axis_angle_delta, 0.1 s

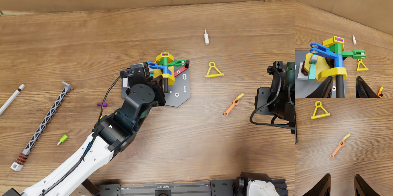R 247 -283 237, 44 -6 -90, -13 -99 0, 28. L 324 17 224, 81 -37 -46, -13 -87 47, 28. Camera 34 27 900, 33 2 -94, -4 -100 -4

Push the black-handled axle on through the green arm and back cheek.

right position: 0.0 0.0 0.0; rotation: 0.70 -0.61 0.37 0.1; gripper: 2.8
left position: -1.1 1.4 -4.3; rotation: 0.90 0.38 0.22 5.6; gripper: 2.7
